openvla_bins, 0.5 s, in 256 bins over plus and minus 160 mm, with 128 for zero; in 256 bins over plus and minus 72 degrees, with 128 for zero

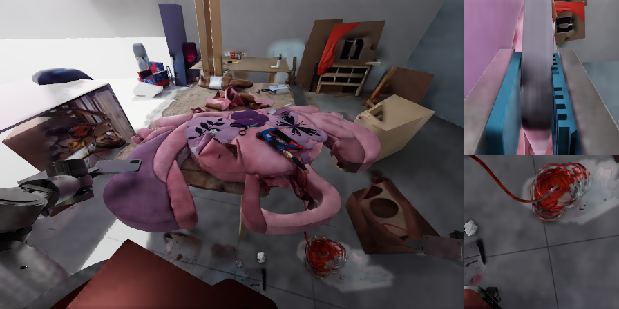R 546 264 436, 20 35 91, 92 25 -30, 74. L -531 67 610, 49 -47 73, 12 -80 -59, 11. Base. Head 23 41. Camera 603, 0 -75 -66

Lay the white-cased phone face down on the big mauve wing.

128 128 128 128 128 128 255 120 170 148 131 134 120 0 128 128 128 128 128
